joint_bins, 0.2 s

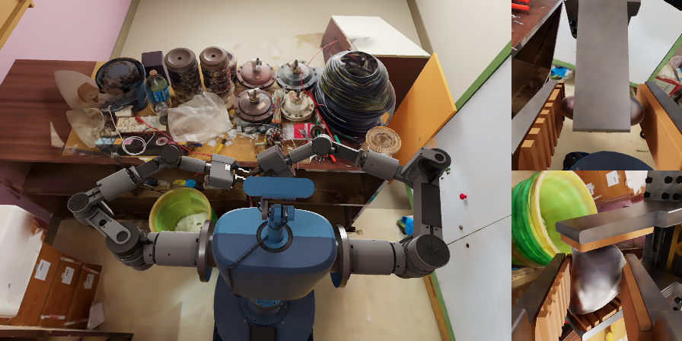R joints 11 78 -79 -43 -46 54, 312 78 141, -22 84 -49, 24 53 81, 20. L joints -6 33 -110 -153 42 53, 311 83 139, -5 -95 -30, -94 -6 34, 31. Camera -191 41 1131, 47 2 -88, 4 -100 0

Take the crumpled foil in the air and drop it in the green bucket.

128 128 128 129 128 129 187 128 128 128 128 128 128 80
